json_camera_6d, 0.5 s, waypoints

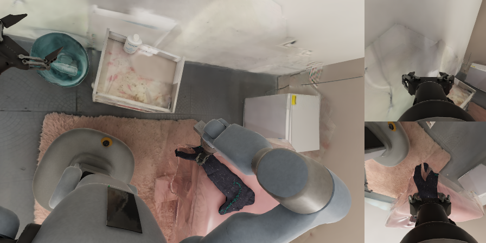R 111 177 929, -2 47 88, 75 -57 32, 80. L -357 -236 513, 46 -72 51, 68 66 31, 103. Camera 1025, 41 3 -91
{"right": {"position": [0.111, 0.177, 0.929], "rotation": [-0.655, -0.673, 0.343, 0.755, -0.570, 0.325], "gripper": 0.080}, "left": {"position": [-0.357, -0.236, 0.513], "rotation": [0.564, -0.201, -0.801, 0.682, 0.660, 0.315], "gripper": 0.103}}

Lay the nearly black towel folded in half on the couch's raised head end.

{"right": {"position": [0.118, 0.172, 0.911], "rotation": [-0.653, -0.676, 0.342, 0.757, -0.568, 0.324], "gripper": 0.040}, "left": {"position": [-0.357, -0.236, 0.513], "rotation": [0.564, -0.201, -0.801, 0.682, 0.660, 0.315], "gripper": 0.103}}
